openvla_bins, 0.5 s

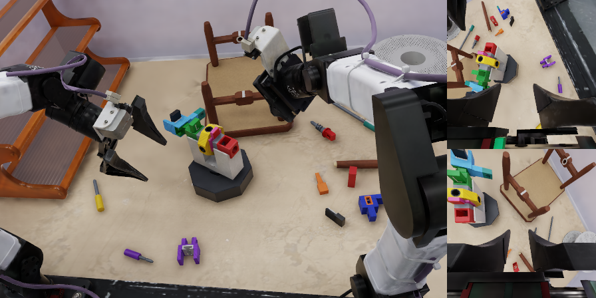R 110 -94 801, -43 -2 90, 59 -76 26, 42. L -134 16 770, 88 46 15, -38 85 -38, 77. Camera 701, -16 -67 -73

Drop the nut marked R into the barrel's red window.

168 144 125 97 148 100 122 128 128 128 128 128 128 222
